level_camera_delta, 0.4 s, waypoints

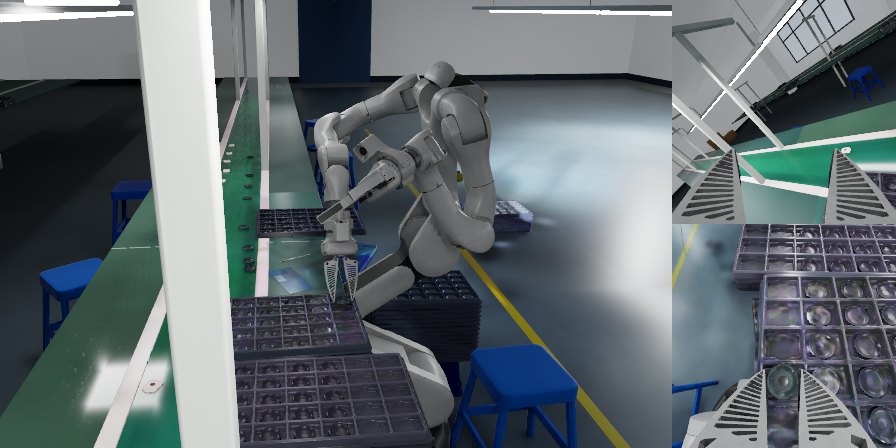R 18 759 1489, 5 89 -45, -99 0 -11, 42. L 2 388 1165, -65 20 -74, -50 61 61, 119. Camera 851, 0 34 94, 100 0 0

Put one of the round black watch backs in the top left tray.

R501505500500500500494 L500500500500500500499
